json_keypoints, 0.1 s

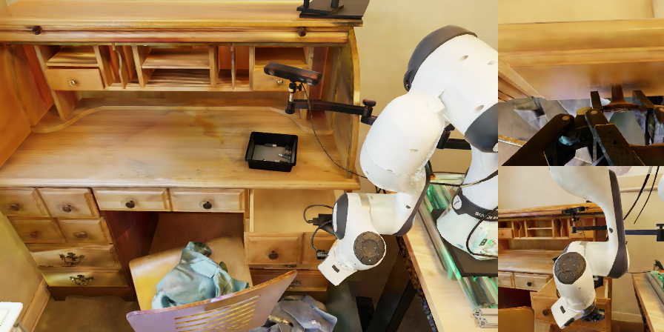R 327 -9 -111, 2 -54 -84, -100 -3 -1, 33. Camera 557 660 788, 3 -77 -63, -100 -4 0
{"arm": {"points": [324.3, 55.7, -9.9, 353.4, -8.2, -110.7, 300.5, -9.9, -111.1]}}

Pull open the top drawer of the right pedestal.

{"arm": {"points": [324.2, 86.2, -6.9, 335.5, 24.6, -109.8, 315.4, 24.1, -109.7]}}
